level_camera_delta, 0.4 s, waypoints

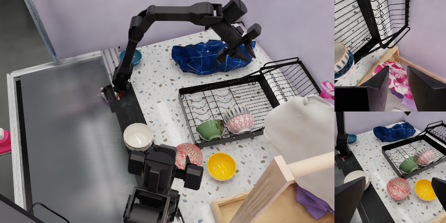R 11 708 335, 23 51 83, 97 -1 -26, 83. L 311 760 757, 73 58 -37, 63 -78 1, 22. Camera 1065, 0 83 56, 100 0 0

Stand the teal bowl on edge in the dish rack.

R500500500500500500501 L408576673539481529501
